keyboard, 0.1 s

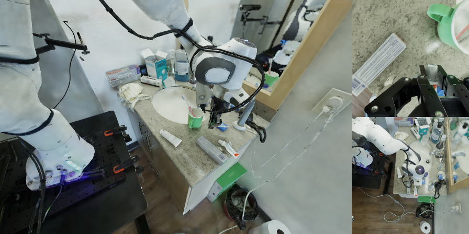R 168 450 415, -8 100 1, 11 0 99, 23. Camera 518, 1 70 72, 100 -1 0

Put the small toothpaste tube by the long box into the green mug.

> r10 w1 i5 e5 j2 x23
